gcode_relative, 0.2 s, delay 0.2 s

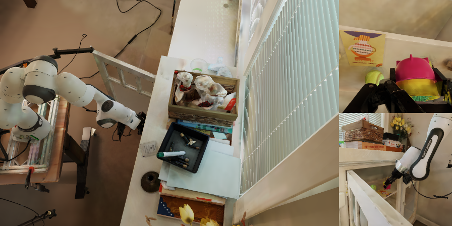R 678 -29 -254, 58 -2 -82, 3 100 0, 56. Camera 759 -647 1150, 2 45 -89, 100 -4 1

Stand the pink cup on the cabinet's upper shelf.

G91 G1 X17.7 Y-3.8 Z-18.5 A-0.2 B-1.5 C-0.2 S16.9
